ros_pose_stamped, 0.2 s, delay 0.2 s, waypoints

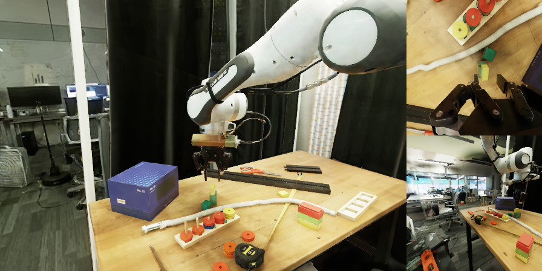R 677 -63 103, 0 1 -100, 75 66 1, 39. Camera 129 478 448, 72 -66 -24, -68 -73 -3
pose: {position: {x: 0.6771, y: -0.0629, z: 0.1028}, orientation: {x: -0.413, y: -0.911, z: -0.005, w: 0.002}}
gripper: {position: 0.0394}

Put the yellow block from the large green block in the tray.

pose: {position: {x: 0.6764, y: -0.0633, z: 0.0692}, orientation: {x: -0.411, y: -0.912, z: -0.004, w: 0.001}}
gripper: {position: 0.0397}
